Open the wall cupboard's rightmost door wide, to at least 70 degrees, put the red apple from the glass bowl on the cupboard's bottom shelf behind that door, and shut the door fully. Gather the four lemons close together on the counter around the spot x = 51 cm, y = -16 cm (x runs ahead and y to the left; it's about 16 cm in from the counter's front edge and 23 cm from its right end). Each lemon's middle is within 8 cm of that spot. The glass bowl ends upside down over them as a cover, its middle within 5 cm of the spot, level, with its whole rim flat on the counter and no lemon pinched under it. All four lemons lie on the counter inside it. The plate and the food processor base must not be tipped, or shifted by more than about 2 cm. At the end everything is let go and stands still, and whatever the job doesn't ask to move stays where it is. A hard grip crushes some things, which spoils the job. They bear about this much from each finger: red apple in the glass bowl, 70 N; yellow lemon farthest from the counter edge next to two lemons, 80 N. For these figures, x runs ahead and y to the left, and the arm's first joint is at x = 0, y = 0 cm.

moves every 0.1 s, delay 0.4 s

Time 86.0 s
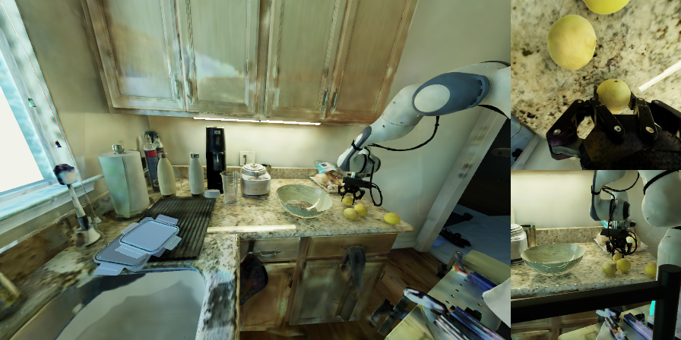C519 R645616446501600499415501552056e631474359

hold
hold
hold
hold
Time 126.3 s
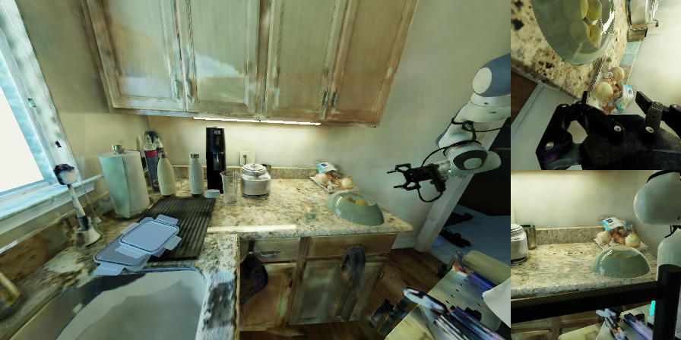C519 R696575447435555553458416535088e672459352

hold
hold
hold
hold
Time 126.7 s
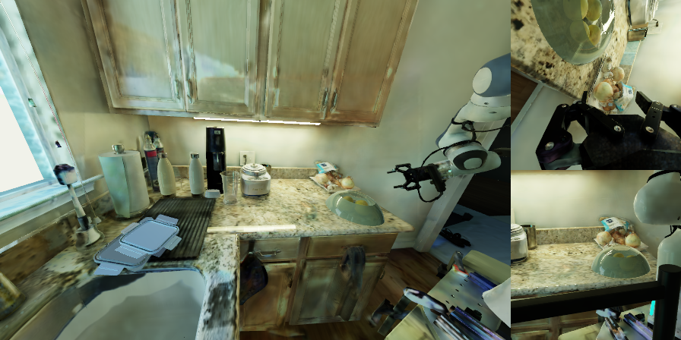C519 R696575447435555553458416535088e672459352

done
